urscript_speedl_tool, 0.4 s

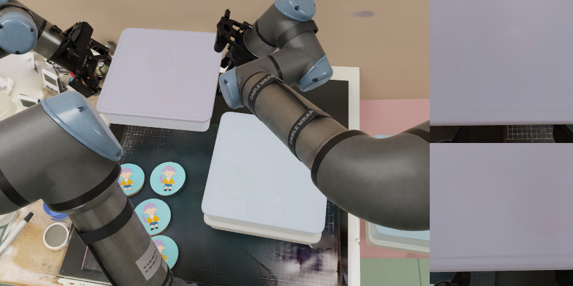R -57 815 658, -57 82 9, 15 0 99, 87. L -331 810 662, 60 80 -8, -14 1 -99, 87. Camera 987, -7 86 50, 100 8 0

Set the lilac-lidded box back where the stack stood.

speedl(in_tool([0.017, 0.028, 0.044, 0.01, -0.01, -0.01]), a=5) # right
rq_move(0) # right
speedl(in_tool([-0.046, -0.024, -0.001, 0.00, 0.00, 0.00]), a=5) # left
rq_move(2) # left
